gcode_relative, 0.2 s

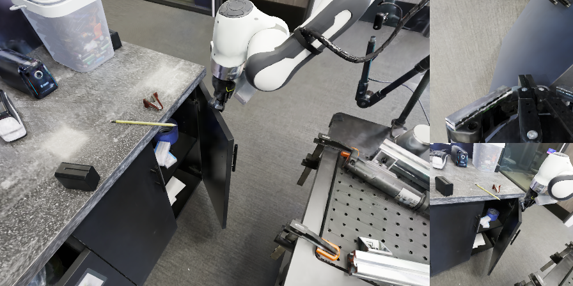R 678 -158 -49, 13 -10 -99, 10 99 -9, 0. Camera 400 382 535, 30 -54 -79, -87 -49 0

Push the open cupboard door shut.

G91 G1 X20.6 Y21.2 Z-1.3 A0.8 B-7.7 C1.1 S0.0
